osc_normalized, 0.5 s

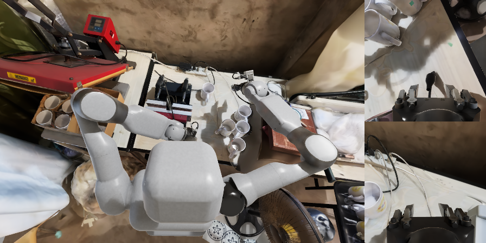R 639 -371 174, 62 2 -79, 19 -97 12, 50. L 318 -92 99, 19 -33 -93, -83 45 -33, 52. Camera 11 -29 1108, 37 0 -93, 1 -100 1

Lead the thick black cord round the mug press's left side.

[0.000, 0.000, 0.000, 0.000, 0.000, 0.000, -0.13, 0.074, -0.109, -0.377, 0.042, -0.064, -0.186, 0.14]
